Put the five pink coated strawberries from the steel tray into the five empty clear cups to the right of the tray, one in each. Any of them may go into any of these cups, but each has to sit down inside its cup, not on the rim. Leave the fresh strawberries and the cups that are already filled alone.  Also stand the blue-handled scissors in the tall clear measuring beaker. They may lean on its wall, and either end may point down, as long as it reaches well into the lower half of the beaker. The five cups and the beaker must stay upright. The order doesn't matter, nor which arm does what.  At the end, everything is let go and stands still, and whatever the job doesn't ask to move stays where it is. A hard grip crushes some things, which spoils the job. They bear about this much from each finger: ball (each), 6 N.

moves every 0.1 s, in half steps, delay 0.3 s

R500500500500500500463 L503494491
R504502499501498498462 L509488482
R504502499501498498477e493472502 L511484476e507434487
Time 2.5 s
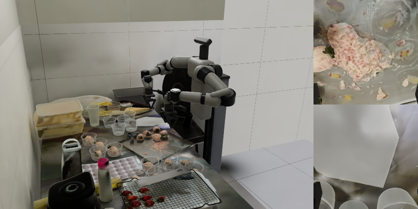C520 R486681737502600500529500404089e524623812 L517680649500600499534499406089e594621613

Re490462503 L514488479e506428489
R497498503 L512484472
R494500504 L505488480
R501502503 L506490483
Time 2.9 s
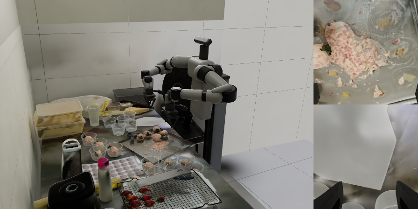C520 R488682736504600500531499405050e523621812 L519677646500600501534500406089e595614612

Re493464502 L509488482
Re491458501 L511484476
R496496501 L511486474
R494498500 L511486474
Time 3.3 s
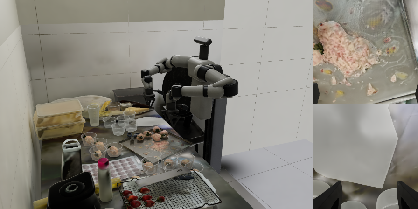C520 R487682736504600500530499405050e523618812 L519674642499600499534499406089e595606611

L511486474
Re496472499 L509486480
Re496468499 L508486477
R497496501 L507484475
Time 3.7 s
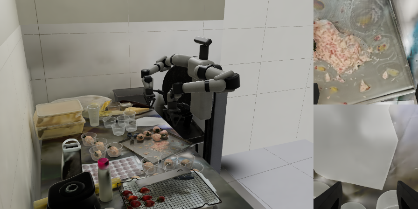C520 R486682737503600501530500405050e522614812 L521671637500600500534500406089e596597612

L507484473
L509486475
L507486479
Re498478499 L509490480
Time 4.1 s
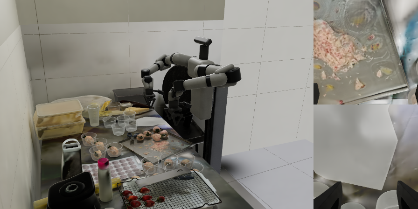C520 R487682737503600501530500405050e521611811 L522668634499600500534500406089e597589613

R504502501e498478499 L508490484
R497496501 L508492484e507492505
R496498499 L505492487e506498502
L495488490
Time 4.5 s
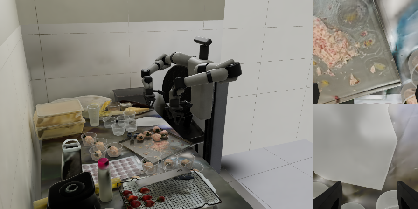C520 R488682737504600501530499405050e521610811 L524666630499600499534500406089e597584614

L495486490
Re499482497 L502492488
Re499482497 L503494491
R498496499 L504494489
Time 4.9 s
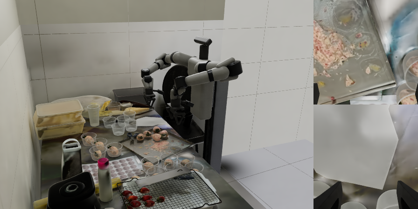C520 R486681737502600501530500405050e521609811 L525665628500600499534499406089e598582615

L504494489
L503494491
L504494489
L504494489
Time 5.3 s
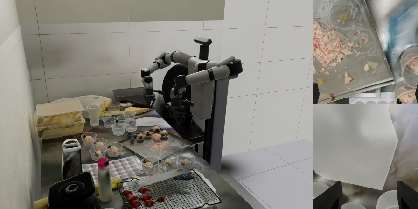C520 R487682737503600501530500405050e520607811 L525663627500600499534500406089e598581615

L504494489
L505494491
Re499486497 L505494491
Re499484497 L505496491
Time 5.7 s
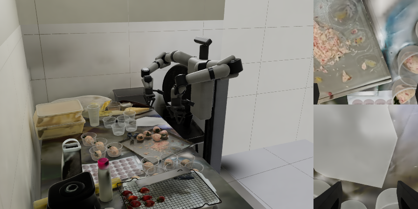C520 R487681736503600500530499405050e520606810 L525662625499600499534499406089e599580616

R496498501 L505498493
R496498501 L503500497
L503502497e504506499
L503502499
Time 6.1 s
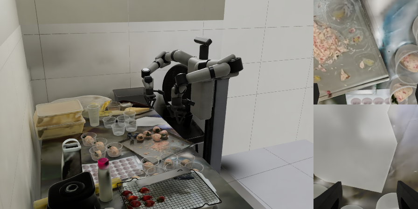C520 R488682737503600501530499405050e520605810 L525661624499600499534499406089e599579616

hold
R496502494497500501500e499500497
R487508483493500502500e492510493 L504504499
R473514463488498504500e483522483 L504502501
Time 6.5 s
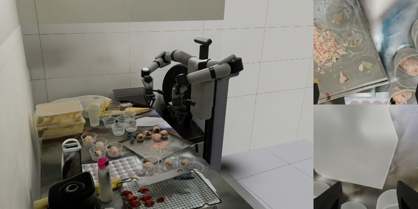C520 R486681737502600500530500405050e520605810 L526661623499600499534499406089e599579616

R465518437481492506500e472532471
R460520416476488507500e464538458
R457520400476482507500e456540444
R462522385476476507500e451538430
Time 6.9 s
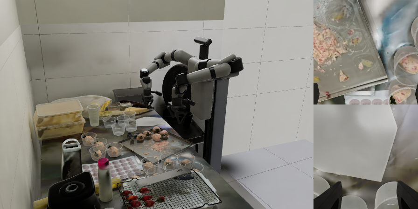C520 R481685732499600494530494405050e517608807 L526661623500600499534500406089e599579616

R473522372478470507500e447534416
R484522365482466509500e447524403
R493520364487460508500e449514393
R504516368492456510500e454502384
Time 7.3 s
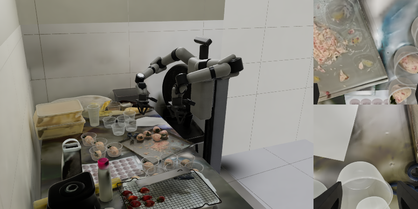C520 R471692709496597477546482413050e507615792 L526661623500600499534500406089e599579616

R510512376498454512500e462492380
R516508387502452511500e472484380
R515502403506454513500e481476385
R513498420510458514500e490472395
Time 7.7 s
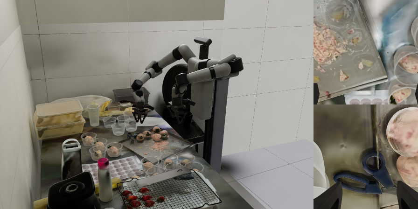C520 R470697689496596473567483428050e500616774 L526661623500600499534499406089e599579616

R513494434512464513500e499472406
R509492450511470510500e504476423
R506492464509476510500e505480443
R505496479506486506500e504488465
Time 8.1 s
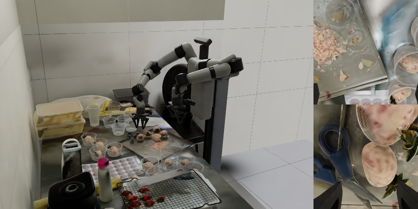C520 R471698674494597478586494449050e497612754 L526661623500600499534499406089e599579616

R506498489504494501500e502494484
R505500498
R504502499
R507500498
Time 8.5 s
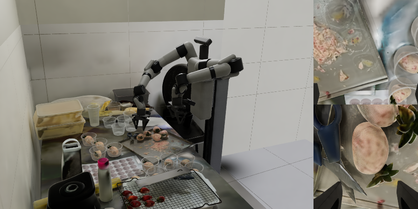C520 R471697669492598481591499457050e498609746 L526661623500600499534499406089e599579616

R507500498
R505500498
R505500498
hold
hold
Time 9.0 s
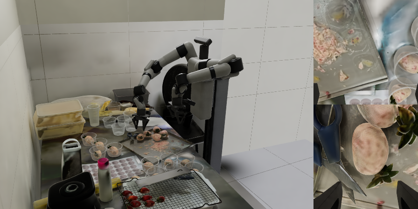C520 R472697669492598482591500458051e498609745 L526661623500600499534499406089e599579616

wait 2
R499512502
R499524502
R500532500500498500500
R503532499
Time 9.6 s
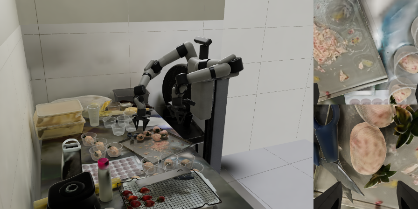C520 R472698670492598483591500458051e498610744 L526661623500600499534499406089e599579616

R503530497
R501530496
R505530498
R505530498
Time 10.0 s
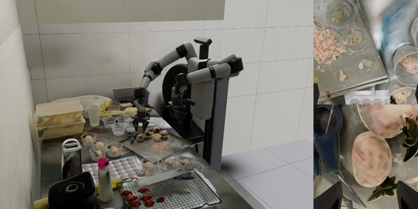C520 R471703670492598483591501459051e498612743 L526661623500600499534499406089e599579616

R503530497
R503526497498500499494
R503520497498500499494
R501510496498500499489
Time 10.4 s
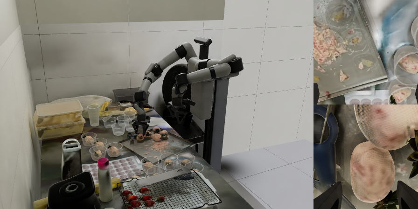C520 R471708670492598483591501459051e499615742 L526661623500600499534499406089e599579616

R501506498500500500492
R501504498
R501504498
hold
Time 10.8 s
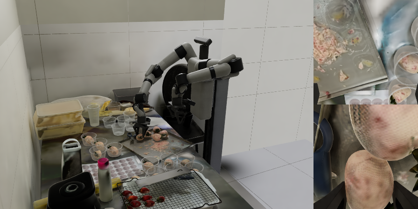C520 R471710670492598482591500460039e499616741 L526661623500600499534499406089e599579616

hold
R502488501
R502474501
R501450498
R491432501
R471426522
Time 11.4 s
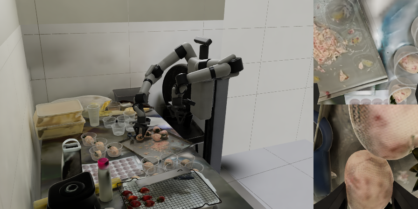C520 R473709669493598482592499460039e499615742 L526661623500600499534499406089e599579616

R451424536
R460452530
R481480512
R503494499
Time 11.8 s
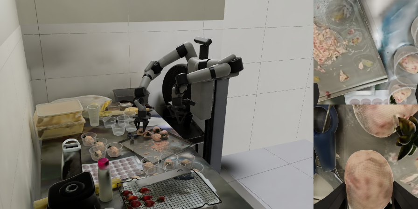C520 R468696674492598483592501460039e498609745 L526661623500600499534499406089e599579616

R506496496
hold
hold
hold
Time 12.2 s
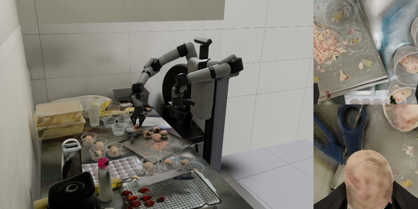C520 R467694674491598483592501460039e497606747 L526661623500600499534499406089e599579616

R501498498498502499500e499500502
R500498494494504498500e499500502
R500498487493508495500e499498502
R496500488489514494500e499498502
R491498482486518493500e501496504
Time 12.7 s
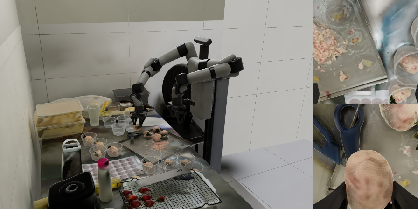C520 R469694673493598481591498459039e497606747 L526661623500600499534499406089e599579616

R486500486486524493500e500496506
R477498488486530493500e500496506
R471496486484534492500e500496506
R463492485482538491500e500494506
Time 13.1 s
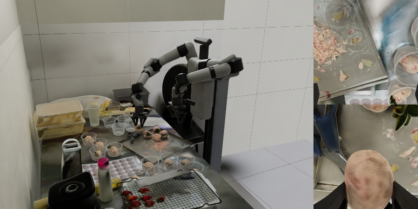C520 R469692667498595469584485448039e497606748 L526661623500600499534499406089e599579616

R453490488482542491500e499494508
R441488492482548491500e499494508
R432488499484554492500e499492508
R423488509484556490500e501492509
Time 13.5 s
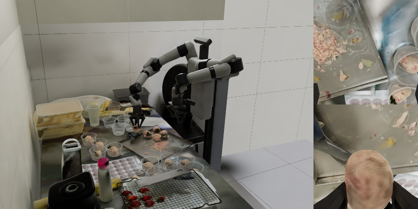C520 R465690662497590457569471434039e497605749 L526661623500600499534499406089e599579616

R411488517486560491500e499492508
R400488531488566492500e501492509
R399492545489568490500e500492511
R397496559491568488500e500492511
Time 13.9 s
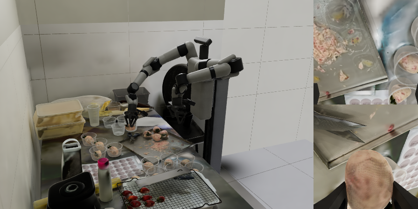C520 R452687660486584447536455419039e497604750 L526661623500600499534499406089e599579616

R396500573494570487500e501492509
R402502586496572486500e500490511
R410506598499572485500e500490511
R420508606499570485500e500492511
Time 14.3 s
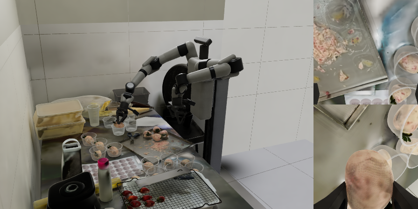C520 R433685668469581450490445417039e497603751 L526661623500600499534499406089e599579616

R430512613500568483500e501492509
R444516616500566481500e501492509
R455516616502562482500e501492509
R470514610502558482500e501492509
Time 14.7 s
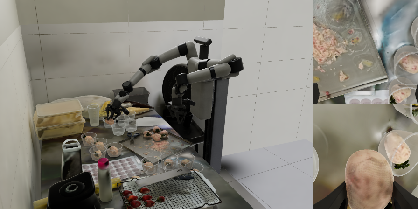C520 R418686686459584465446446435039e497602753 L526661623500600499534499406089e599579616

R481514603500554481500e502492507
R488514595500550481500e500494506
R495512587502546482500e500496506
R501510577502540484500e500494506
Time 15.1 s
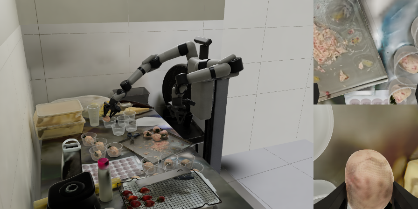C520 R412690707460590482416456469039e498601754 L526661623500600499534499406089e599579616

R503506563501532485500e501494504
R504504554502526488500e501494504
R504504544501520492500e501496504
R502502530502512494500e501496503
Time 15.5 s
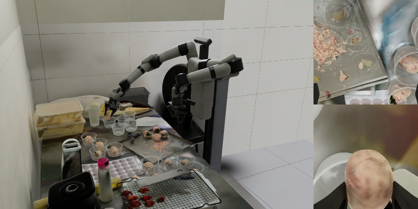C520 R412693718466594490407465490039e498600755 L526661623500600499534499406089e599579616

R498498523503506497500e499498502
R497496516
R497498514
R497498516
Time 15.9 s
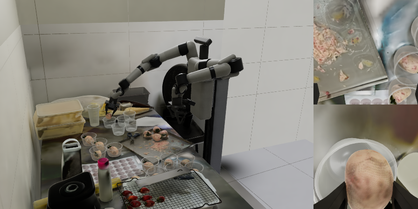C520 R413694722469595492405469497039e498600755 L526661623500600499534499406089e599579616

R499498515
R499498510
R498498506
hold
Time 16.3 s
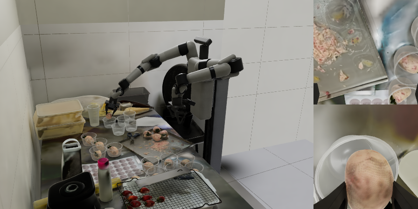C520 R413693724470595493405469498039e498600755 L526661623500600499534499406089e599579616

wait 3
R492508506
R484516509
R490514503
R508526484
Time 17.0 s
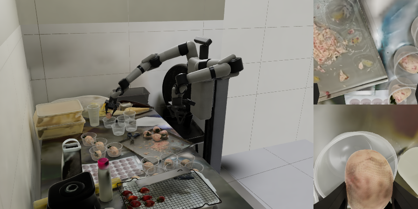C520 R412693725469595495405469498039e498600755 L526661623500600499534499406089e599579616

R509530475
R506530477
R504530489
R501530490
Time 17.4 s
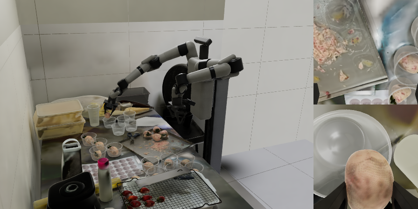C520 R410696728469595495405469499039e498603754 L526661623500600499534499406089e599579616

R503534486
R506536483
R506534483
R503522484
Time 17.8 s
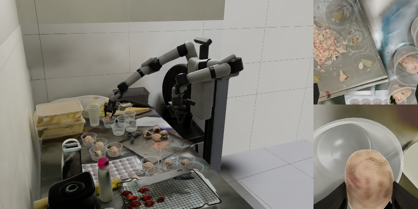C520 R410702728470595496405470499039e498607750 L526661623500600499534499406089e599579616

R503516486
R501514485
R501508485497498501506
R503508484497498501506
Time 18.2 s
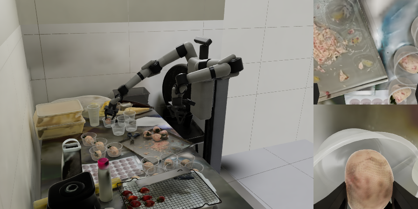C520 R410706728470595496405470499039e498610748 L526661623500600499534499406089e599579616

R503504484
R503502486
R501502490
R502502484
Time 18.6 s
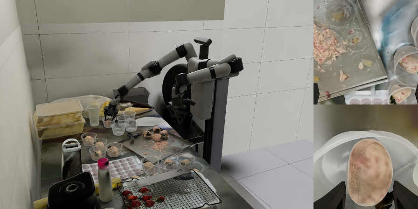C520 R410707728470595495405470499044e498611747 L526661623500600499534499406089e599579616

R501490492
R500478500
R501458503
R494438517
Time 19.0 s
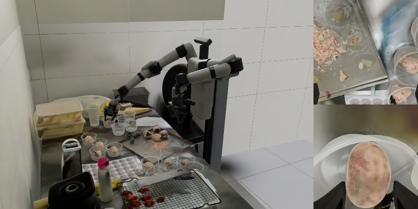C520 R411707726470595494405470499044e498610748 L526661623500600499534499406089e599579616

R516422502501502503525
R540416482501502503525
R551410469501500503513
R548408472
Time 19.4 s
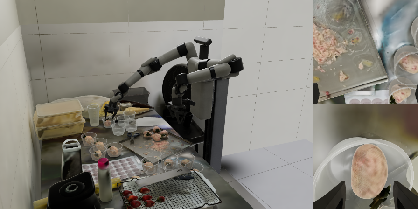C520 R415696724471595494404470499061e498600755 L526661623500600499534499406089e599579616

R522442491
R501478509
R497502516
R498504512
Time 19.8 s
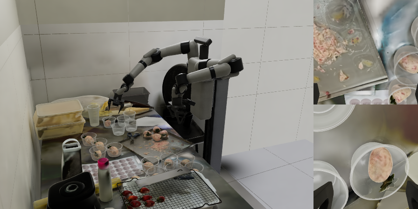C520 R423681717469595493405469497067e500590761 L526661623500600499534499406089e599579616

R499504510
R499504508
R499502508
R497500508
